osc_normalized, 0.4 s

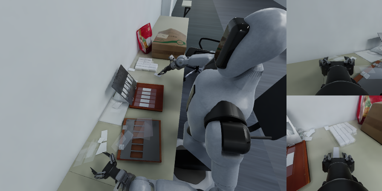R 347 -627 32, 63 -24 -74, -36 -93 0, 59. L 531 319 100, 93 -28 -25, -29 -96 2, 90. Camera 224 486 876, 18 -66 -73, -96 -26 0

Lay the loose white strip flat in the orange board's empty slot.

[0.037, -0.005, -0.034, 0.001, -0.002, -0.031, -0.28, 0.000, 0.000, 0.000, 0.000, 0.000, 0.000, -1.00]
